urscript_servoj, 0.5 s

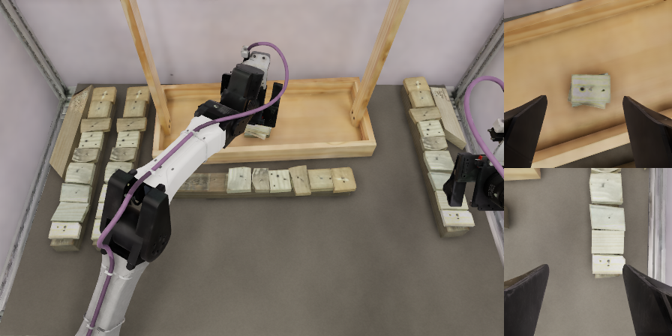R joints -26 73 60 -28 -20 -17, 341 -415 196, 76 0 -65, 0 -100 0, 80. L joints -29 141 128 -22 -12 -9, 592 13 126, 80 -21 -57, -25 -97 1, 85. Camera -20 6 875, 51 1 -86, 1 -100 -1
servoj([-0.4493, 1.2806, 1.0391, -0.4873, -0.3413, -0.2985]) # right
rq_move(23) # right
servoj([-0.5046, 2.4682, 2.2400, -0.3762, -0.2147, -0.1501]) # left
rq_move(8) # left

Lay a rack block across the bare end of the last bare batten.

rq_move(24) # right
servoj([-0.5154, 2.5304, 2.2513, -0.3342, -0.2410, -0.1639]) # left
rq_move(6) # left
